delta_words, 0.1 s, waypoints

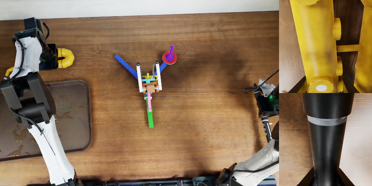R 472 846 237, 4 97 -24, 100 -3 5, 22. L -357 858 464, -2 99 17, -9 -17 98, 35. Camera 890, 0 93 36, 100 0 0

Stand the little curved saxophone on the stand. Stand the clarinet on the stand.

R left 12 up 47 away 28 tipaway 14 ccw 2 tipleft 1 close 14 L right 10 up 48 away 12 tipaway 9 cw 12 close 15
